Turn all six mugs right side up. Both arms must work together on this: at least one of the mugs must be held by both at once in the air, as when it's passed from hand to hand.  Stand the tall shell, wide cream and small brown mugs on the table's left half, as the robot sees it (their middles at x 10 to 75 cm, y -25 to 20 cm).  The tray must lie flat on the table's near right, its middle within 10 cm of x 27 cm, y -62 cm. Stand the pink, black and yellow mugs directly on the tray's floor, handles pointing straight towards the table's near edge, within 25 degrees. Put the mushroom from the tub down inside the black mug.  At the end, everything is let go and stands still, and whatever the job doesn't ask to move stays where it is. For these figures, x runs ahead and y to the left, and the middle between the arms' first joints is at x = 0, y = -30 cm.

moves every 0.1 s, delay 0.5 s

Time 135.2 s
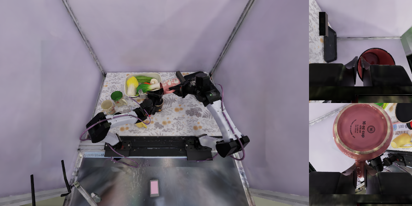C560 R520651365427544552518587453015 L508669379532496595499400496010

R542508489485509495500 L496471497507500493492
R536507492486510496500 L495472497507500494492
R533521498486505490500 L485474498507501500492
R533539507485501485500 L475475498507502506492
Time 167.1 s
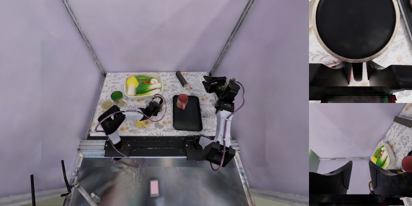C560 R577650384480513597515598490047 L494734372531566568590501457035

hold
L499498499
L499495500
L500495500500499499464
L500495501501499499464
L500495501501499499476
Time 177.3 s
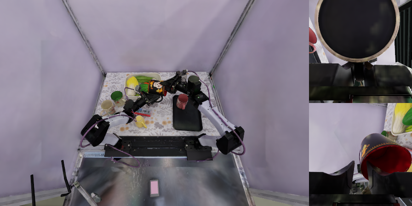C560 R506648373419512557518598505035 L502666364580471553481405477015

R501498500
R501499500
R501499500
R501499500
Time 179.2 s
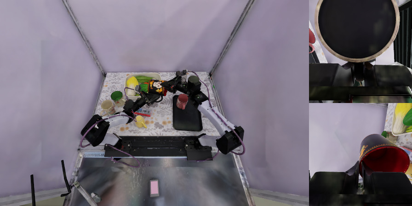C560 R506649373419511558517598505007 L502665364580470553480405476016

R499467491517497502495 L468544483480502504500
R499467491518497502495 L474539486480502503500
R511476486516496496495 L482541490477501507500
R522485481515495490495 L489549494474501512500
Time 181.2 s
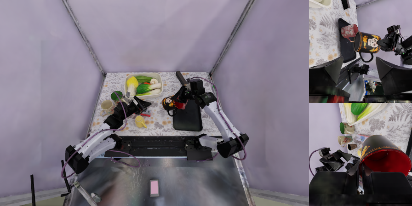C560 R524673362440563550567573487006 L482682354569523568540409490086

R517531488496491476496 L482543493478486518500
R520536486495491473496 L479546493478485520500
R517530487496491477496 L481542493479486517500
R520536484494491474496 L480539492480485518500
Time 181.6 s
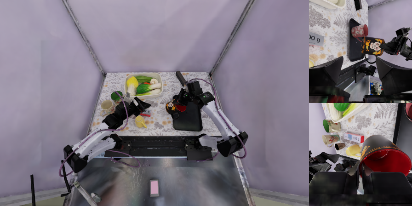C560 R528681359452574547579560486006 L479685352561536571553415497086

R525542482492491471496 L477542491480483520500
R528552479490490467496 L476542490480482522500
R531559477488490465496 L475541490480481522500
R531552478489491469496 L474540491482481519500
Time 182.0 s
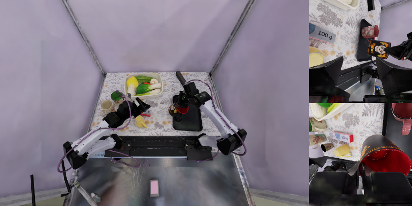C560 R530687357463582544587548485006 L477689352552548571564423505086

R528549482492491475496 L471540490482479521500
R524544486494491480496 L470539489483479521500
R520536489495491484496 L473535490484480519500
R516524491496491486496 L470535490485480521500
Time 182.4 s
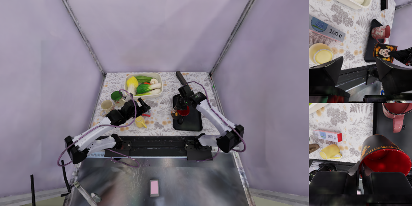C560 R533696354478590539595529486006 L476693351538561570576437513086

R514514493497491488496 L467536489485479523500
R514510493497491488496 L466536487485478525500
R516511490496491488496 L465535486486479525500
R517512488495491487496 L465532485487480523500
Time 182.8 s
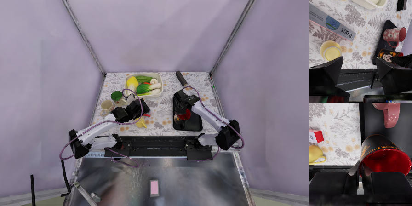C560 R536709351491594533598514485006 L473698351522571567584451523086

R517512488494491487496 L466525487490482518500
R516511488494492488496 L468521487492482517500
R515508489495493490496 L469520487493483517500
R512505490496494492496 L469520487492483518500
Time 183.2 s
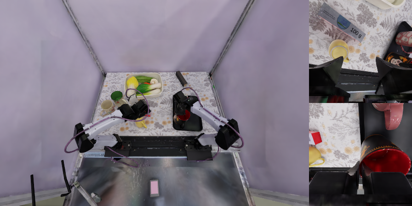C560 R536711352491594534598514485006 L471703350506578562589468533086

R508502492497496495496 L469521488492483519500
R505500495498498497496 L468519488493483518500
R502500498 L470515488495485515500
L471512488496486513500
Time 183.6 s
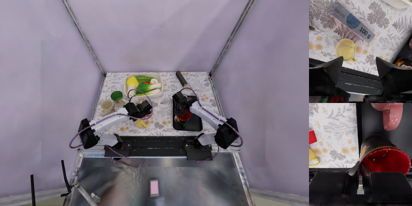C560 R537713351495595532599509488006 L469707349493582558590480539086

L472509489497487511500
L473509490497487511500
R499499501 L474509490497488511500
R499499501 L474509490497488510500
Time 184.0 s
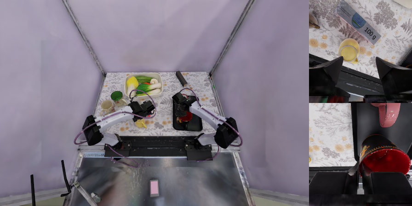C560 R540714349500596529600503493006 L467710348484583554590490543086

R499499501 L476508490497489509500
L479506490497490507500
L483505490498491506500
L486504491498493504500
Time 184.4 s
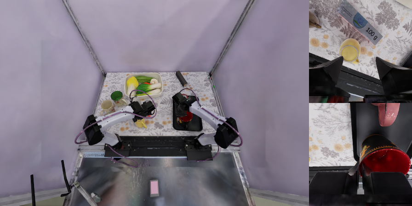C560 R540714348500596529600502493006 L467710348482583553589491544086

L490503493498495503500
L493502495498497501500
L496502497
L498502498
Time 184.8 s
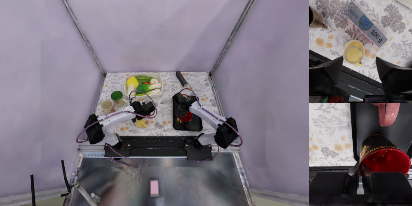C560 R540714348500596529600502493006 L464711348475582552587496549086

L499502499
L500502499
hold
hold
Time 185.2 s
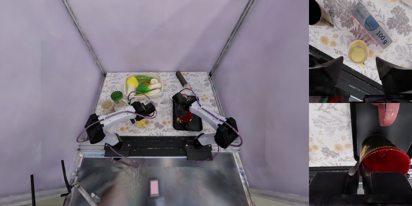C560 R540714348500596529600502492006 L461712346470582549585499553086

hold
hold
hold
L502500500
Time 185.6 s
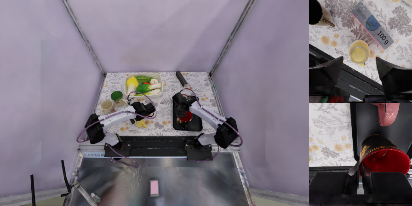C560 R540714348500596529600502492006 L461712346469582549585500553086

L502500500
hold
hold
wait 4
R499509502501503501496 L498508503501498501500
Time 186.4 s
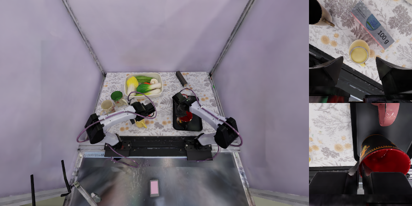C560 R540714348500596529600502492006 L461712345470582549585500553086

R498518504501507501496 L496517506
R498522503501507501496 L496528506
R500526501500506500496 L497533506
R502522496498504499496 L501530506
R502517494498502499496 L504525507
R502514494 L505516507
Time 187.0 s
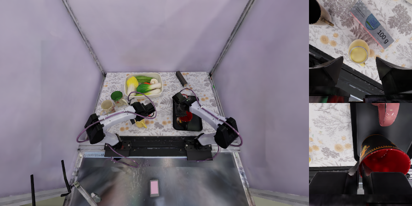C560 R540714349500596529600503491006 L461713345470582549585500553086

R503513493497501499496 L503510506
R504512493497501499532 L502505505
R504511493497501499532 L500504504
R504511493497501499527 L499504503
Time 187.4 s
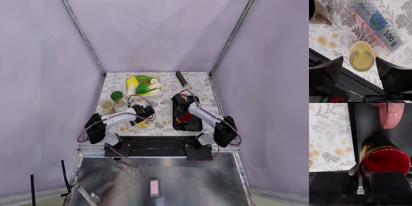C560 R539719350501595530599504486006 L459722345469582548584501554086

R504511492496500499500 L498504503
R503511491496500500500 L498503502
R503511492496500500500 L498501502
R502509493496500500500 L498500502
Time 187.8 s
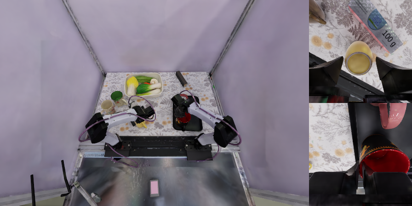C560 R539720350501595530599504486022 L460724346471582549584498554086

R499504496 L498499502
R498502498 L499499502
R499486499 L499499502
R499471499
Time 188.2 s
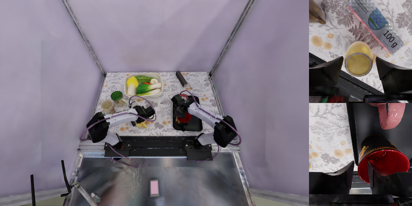C560 R540721349502595530599502486037 L460725346469582548584500554086

R500467500
R498457502500500502500
R501455500500501503500
R502450499499501504500
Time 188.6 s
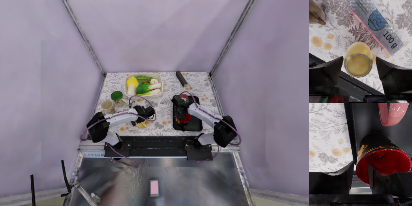C560 R540722348502596528599502486037 L460725347469582548584500554086

R500451504500501511500
R499455506500501517500
R496461508500500521500
R492462510501499524500
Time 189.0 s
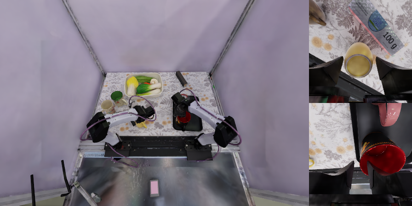C560 R538714349500596528599504486037 L460725347469581549584500554086

R486460513503497526510
R484459515505497528510
R481456517507497529507
R479454519508497530500
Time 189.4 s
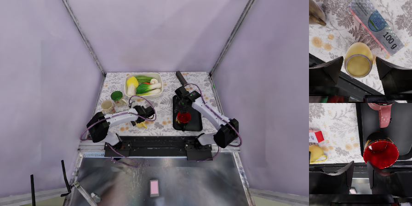C560 R538702352491595529597515481037 L460725347469581549584500554086

R478452520509497531500
R477450522510498532500
R477450522510498533500
R477448522510498533500
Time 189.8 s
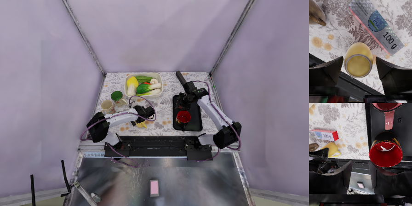C560 R538696356472592528591535476046 L460725347469581549584500554086

R478448521510498533500
R479450519509498533500
R483461513508498525500
R484466510507498523500
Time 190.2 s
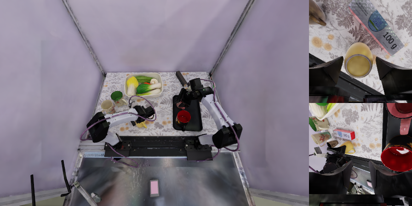C560 R534688362450581532578558476046 L460725347469581549584500554086

R486467508506498521500
R488467509507498520500
R491468507507498517500
R493470505507498515500
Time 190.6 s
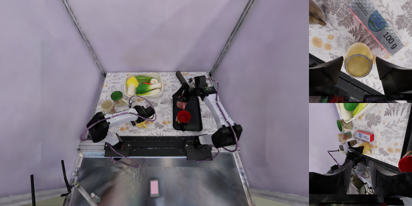C560 R530678368431562538558578477046 L460725347469581549584500554086

R494473503507497513500
R495475502506498512500
R495476502506498512500
R495476502506498512500
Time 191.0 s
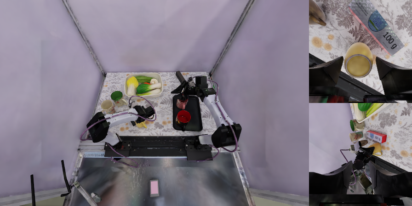C560 R527674372422549540543587478046 L460725347469581549584500554086

R496476501507498511500
R498478500507498508500
R499481498507497506500
R499484497506497504500
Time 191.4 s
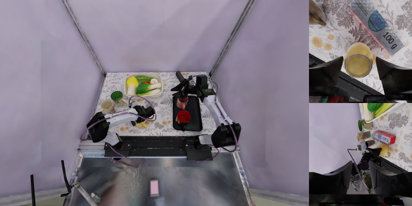C560 R526670374418541541535591479046 L460725347469581549584500554086

R499486496505498503500
R500488496505498502500
R500489496505498502500
R500490496505498501500
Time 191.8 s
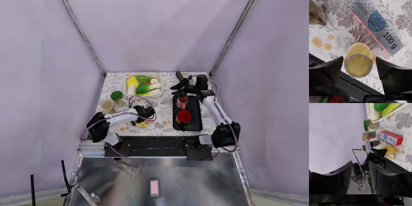C560 R525668375415533541527594479046 L460725347469581549584500554086

R500493497503499501500
R500496498
hold
hold
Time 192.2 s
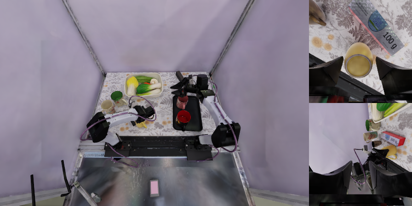C560 R524666376414531542525595480046 L460725347469581549584500554086

hold
hold
R488497492500493501500 L500498500
R476493483500486502500 L500496501
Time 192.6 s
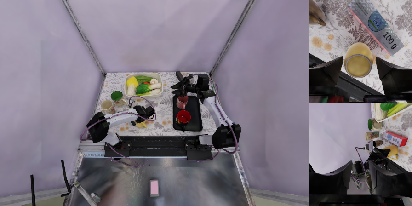C560 R524664374413528541524596485046 L460725347469581549584500554086

R474492482500485502500 L500496501
R469490480501483503500 L500496500500499500460
R470489482501482503500 L498498499499499501460
R477491487501487502500 L498499499499499501460
R485492493501491502500 L499499499500500500460
R493495497501495501500 L499487498500499500460
R495496500501497500500 L499475498501499500460
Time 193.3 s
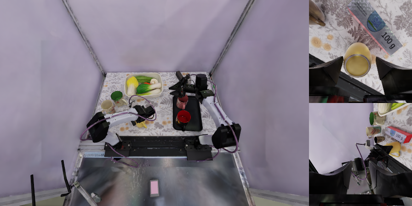C560 R520663371410526534523596486046 L460724347469581549584499554081

R495496500 L499460497502500499490
R495496501 L500451496503500497490
R496498500 L498446493503500496490
R497500499 L496459493502500498490
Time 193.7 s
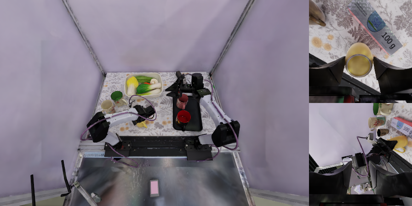C560 R515661367406524523522597488046 L460724347469581549584500554073

R499502499 L499464496504501491490
L504469499506502485490
L509467504509504478490
L515465508511505473490
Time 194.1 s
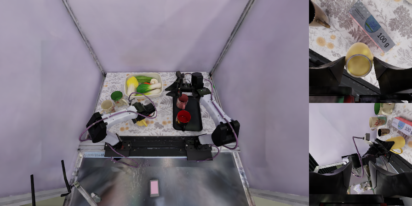C560 R514660367405524522522597490046 L461715348469581549584499554073

L519467512512506471490
L522471513512507471490
L525473513511508471490
L527471514512509470490
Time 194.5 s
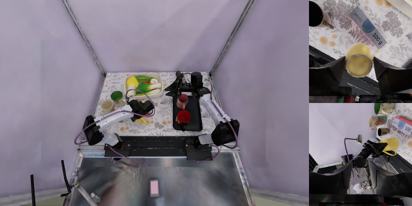C560 R513660367405524521522597490046 L461705347475582552584491554073

L530467516513509468490
L532464516515509467490
L533461516516510466490
L534458516517510466490
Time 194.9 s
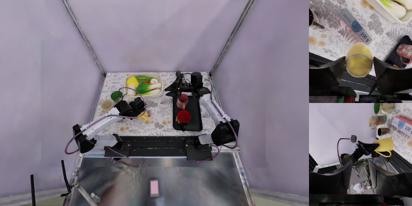C560 R513660367405524521523597490046 L463696349496580560580467550073

L534455517517510465490
L534452517518511465490
L534449517519511464490
L533447515520511464490
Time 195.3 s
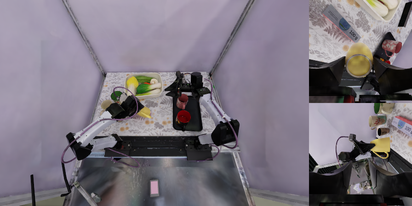C560 R513660367405524521523597490046 L465691352515575565572447544073

L533443514521511463490
L533440513522511462490
L532436513522511461490
L530433512523511461490
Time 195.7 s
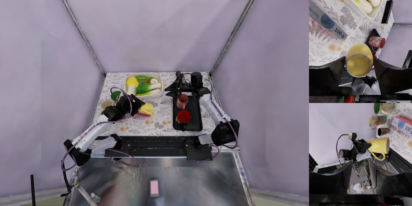C560 R513660367405524521523597490046 L469687355533564569559429538073

L528430511523511460490
L527428509524511460490
L522435505521510467490
L520438502521510470490
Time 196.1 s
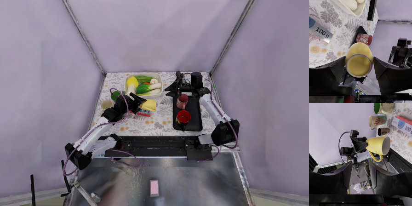C560 R513660367405524521523597490046 L474684359548550572543415530073

L517439500520509472490
L515441499520508472490
L512447497518507476490
L509448495518507477490
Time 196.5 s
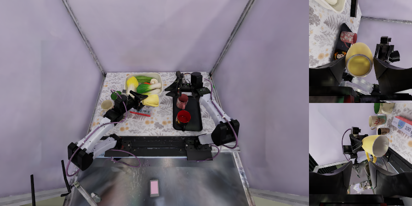C560 R513660367405524521523597490046 L479678364560530574521405521073

L508448493518507478490
L508449493518508478490
L507451492518507479490
L506452491517507480490
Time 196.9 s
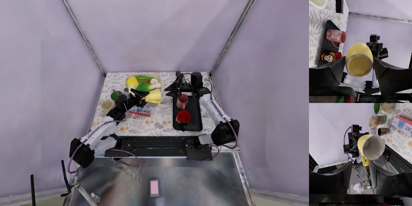C560 R513660367405524521523597490046 L483673367566516574506401516073

L504454489517506483490
L503456487516506485490
L502459486515506487490
L502463485514506488490
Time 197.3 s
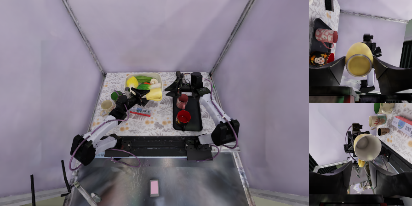C560 R513660367405524521523597490046 L485670369568507573497401512073

L502466485513506489490
L501468486513506490490
L501469487512505491490
L500469489512503492490
